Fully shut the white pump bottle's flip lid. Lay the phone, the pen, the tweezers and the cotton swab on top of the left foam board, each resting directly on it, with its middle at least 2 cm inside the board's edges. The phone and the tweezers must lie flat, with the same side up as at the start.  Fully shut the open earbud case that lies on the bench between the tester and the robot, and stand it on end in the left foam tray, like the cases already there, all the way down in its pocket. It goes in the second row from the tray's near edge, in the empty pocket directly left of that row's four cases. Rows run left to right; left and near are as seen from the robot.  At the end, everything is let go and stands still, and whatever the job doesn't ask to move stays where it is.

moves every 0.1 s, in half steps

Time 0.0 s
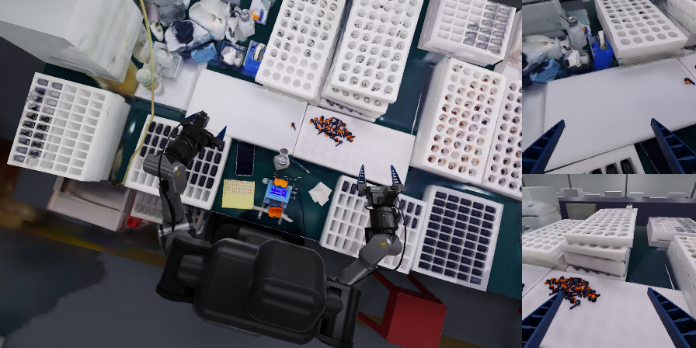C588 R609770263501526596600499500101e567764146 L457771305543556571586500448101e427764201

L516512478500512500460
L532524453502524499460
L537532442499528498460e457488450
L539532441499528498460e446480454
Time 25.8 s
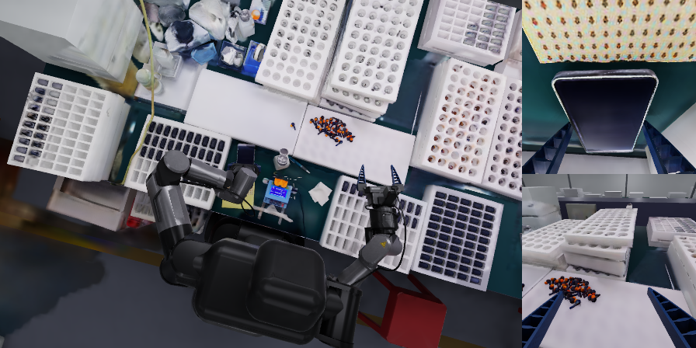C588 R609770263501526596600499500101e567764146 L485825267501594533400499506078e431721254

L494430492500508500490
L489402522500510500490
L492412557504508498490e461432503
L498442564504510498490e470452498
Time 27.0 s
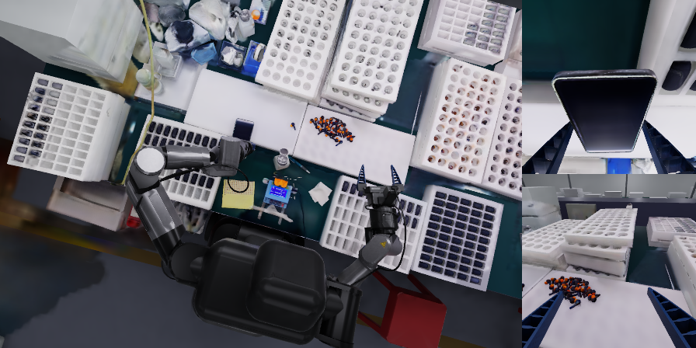C588 R609770263501526596600499500101e567764146 L480805293507595532403500523078e422703255

L483494582503502501490
L492494552
L492498549e503510501
L491504559499502498490e505516502
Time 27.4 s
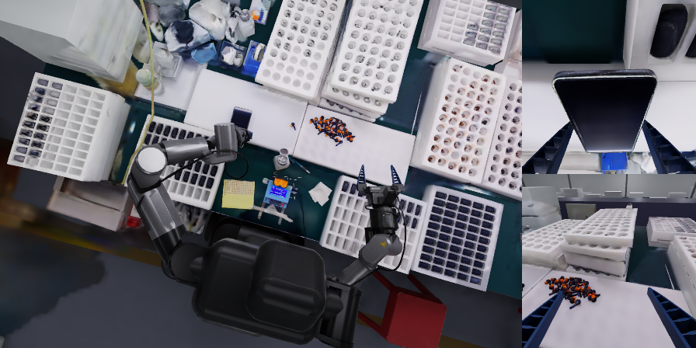C588 R609770263501526596600499500101e567764146 L477806305507594532403499525078e423704255

L486502567501502497490
L490500549
L496510534
L499518528
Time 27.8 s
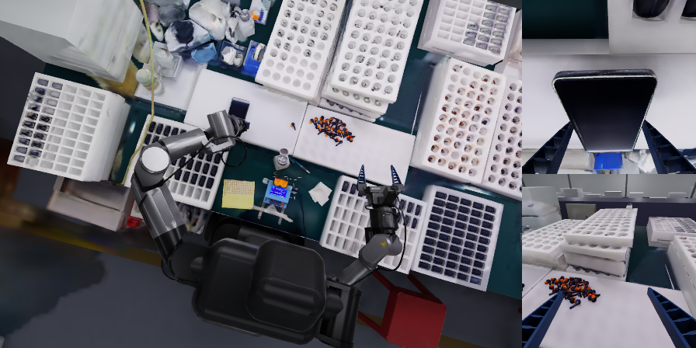C588 R609770263501526596600499500101e567764146 L475808314508594532403499526078e425706256

L498520522
L498516517
L500512513
L499508512
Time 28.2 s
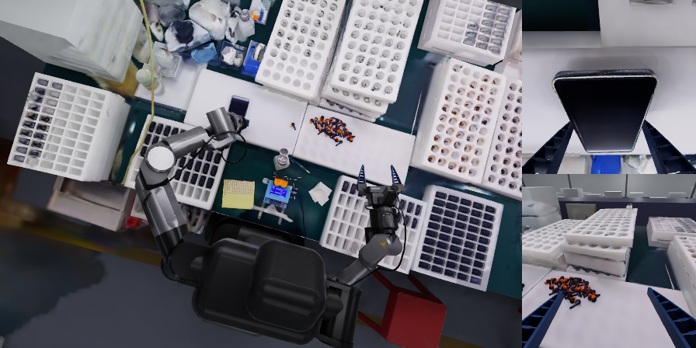C588 R609770263501526596600499500101e567764146 L474811317508594532403499526078e427709256

L499506512
L500506509
L500506509500502500490
L500506509
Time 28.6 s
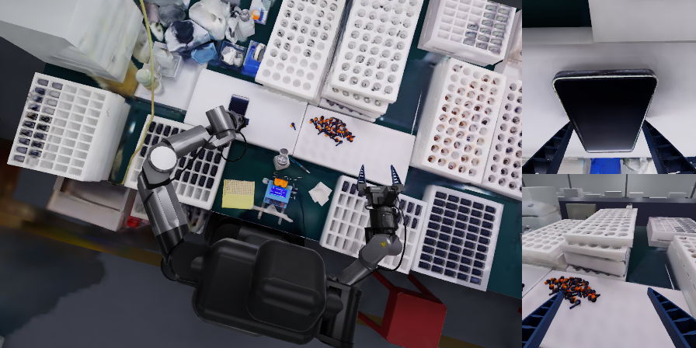C588 R609770263501526596600499500101e567764146 L474813318508594532404499527078e428710256

L500504509
L503502505
L502500504
hold
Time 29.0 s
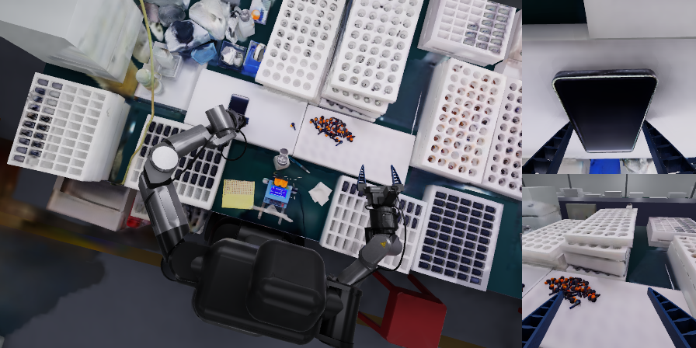C588 R609770263501526596600499500101e567764146 L474813319508594532404499527078e429711256

L503498501
L503496501
L503496501
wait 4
R471510509499488498460 L500500500500500500514
R441522518497476499460 L500500500500500500512
R425530522496468500460e542488493 L489472497500500500511
